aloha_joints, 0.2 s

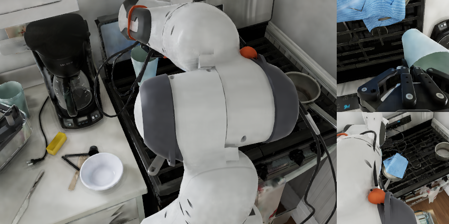R joints 0 -7 -5 -127 11 137 -12, 582 -28 277, 31 12 -94, -3 99 12, 5. Camera -243 115 969, 64 -14 -76, -22 -98 -1
[0.007, -0.127, -0.095, -2.210, 0.186, 2.392, -0.207, 0.06]

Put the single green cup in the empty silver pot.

[-0.025, -0.102, -0.127, -2.149, 0.174, 2.351, -0.193, 0.00]
